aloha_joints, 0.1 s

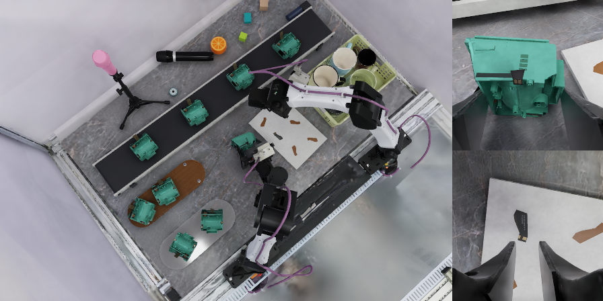R joints 36 127 102 -75 28 112, 348 -113 54, 14 -46 -88, -96 -29 0, 22. L joints -54 116 25 79 -44 -6, 313 65 45, 97 -17 -16, -18 -98 -4, 64. Camera 138 300 1402, 15 -12 -98, -62 -78 0
[-0.947, 2.028, 0.429, 1.380, -0.762, -0.107, 0.76, 0.626, 2.210, 1.773, -1.316, 0.486, 1.949, 0.26]

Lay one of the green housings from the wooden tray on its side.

[-0.943, 2.030, 0.447, 1.383, -0.772, -0.122, 0.53, 0.626, 2.210, 1.773, -1.316, 0.486, 1.949, 0.26]
